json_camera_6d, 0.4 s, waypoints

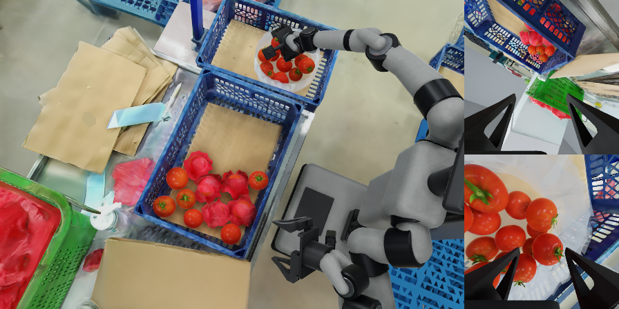R 190 -427 1467, -23 -9 97, -48 -86 -19, 80. L 106 204 873, -71 -14 69, -1 98 19, 89. Camera 1448, 0 -25 -97
{"right": {"position": [0.190, -0.427, 1.467], "rotation": [-0.846, 0.511, -0.151, -0.482, -0.855, -0.189], "gripper": 0.080}, "left": {"position": [0.106, 0.204, 0.873], "rotation": [0.700, -0.131, 0.703, -0.007, 0.982, 0.189], "gripper": 0.089}}

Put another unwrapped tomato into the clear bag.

{"right": {"position": [0.218, -0.419, 1.316], "rotation": [-0.849, 0.506, -0.152, -0.487, -0.861, -0.147], "gripper": 0.080}, "left": {"position": [0.106, 0.204, 0.873], "rotation": [0.700, -0.131, 0.703, -0.007, 0.982, 0.189], "gripper": 0.089}}
